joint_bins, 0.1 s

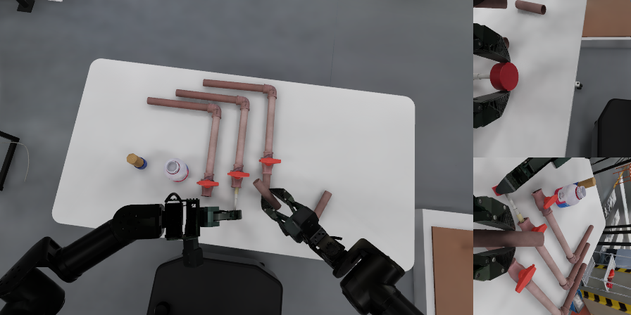R joints -38 -70 68 -119 -57 15 0, 437 -126 112, 53 63 -57, 76 -64 0, 25. L joints -31 35 -55 -100 -55 -31 -48, 370 -35 32, 14 -58 -80, -10 80 -59, 42. Camera 358 -42 964, 20 3 -98, 14 -99 0

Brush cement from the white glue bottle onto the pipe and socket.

128 128 128 128 128 128 128 0 130 129 128 125 128 129 127 0
